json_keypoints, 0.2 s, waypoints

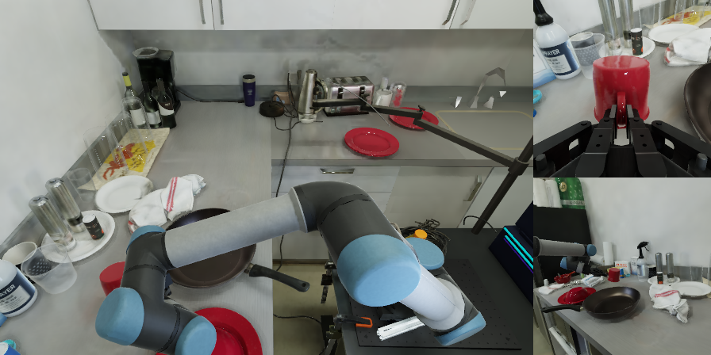R 740 138 126, 72 -53 -45, -64 -75 -14, 9. Camera 408 510 801, 2 -78 -62, -100 -2 0
{"arm": {"points": [654.0, 202.0, 180.0, 749.5, 149.0, 128.2, 730.9, 127.3, 124.2]}}

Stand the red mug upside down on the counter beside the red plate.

{"arm": {"points": [641.8, 256.6, 159.7, 734.1, 192.6, 116.2, 721.1, 177.2, 116.1]}}
